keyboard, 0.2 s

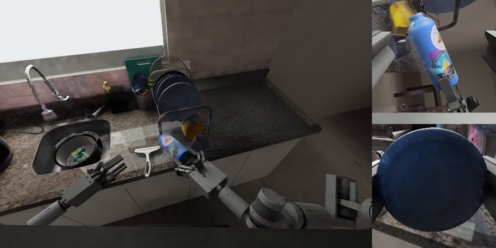R -13 582 345, -61 25 75, 78 2 62, 60. L -242 574 308, 70 0 72, 12 -98 -12, 71. Base. Camera 758, 1 75 66, 100 -1 0

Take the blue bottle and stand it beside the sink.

R> a22 f3 s5 i3 q5 j4 x11 L> z2
